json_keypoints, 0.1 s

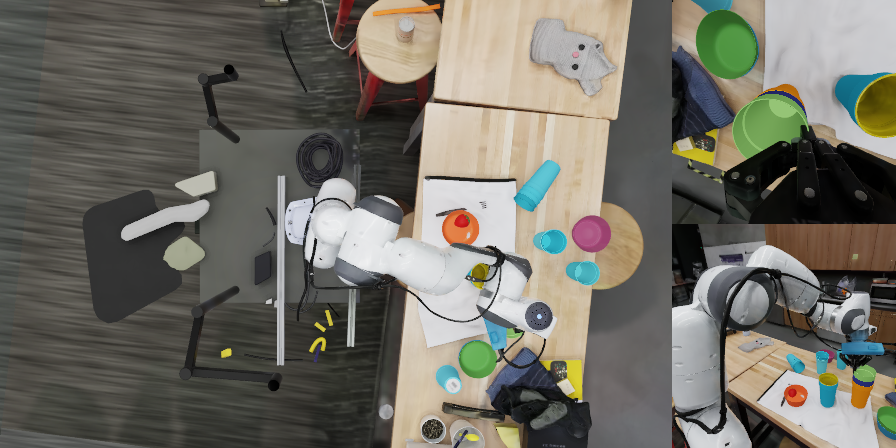R 519 -254 197, 3 -9 -100, -27 96 -9, 3. Camera 54 -4 2015, -2 0 -100, 100 0 -2
{"arm": {"points": [515.7, -243.2, 316.4, 522.0, -264.7, 197.9, 515.9, -243.0, 195.8]}}

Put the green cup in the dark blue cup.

{"arm": {"points": [519.1, -244.0, 315.3, 524.4, -264.4, 196.8, 519.2, -245.2, 194.9]}}
